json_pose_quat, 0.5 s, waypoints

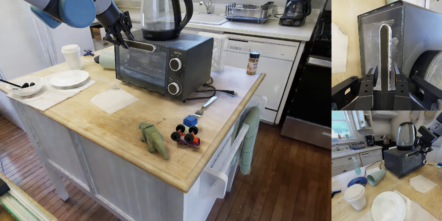R 593 -20 213, 57 -5 -82, 81 -7 58, 28. Camera 2 -557 419, 70 45 -55, 53 -85 -2
{"arm": {"position": [0.593, -0.020, 0.213], "rotation": [0.224, 0.702, 0.645, 0.204], "gripper": 0.028}}

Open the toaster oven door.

{"arm": {"position": [0.564, -0.015, 0.209], "rotation": [0.260, 0.701, 0.634, 0.199]}}
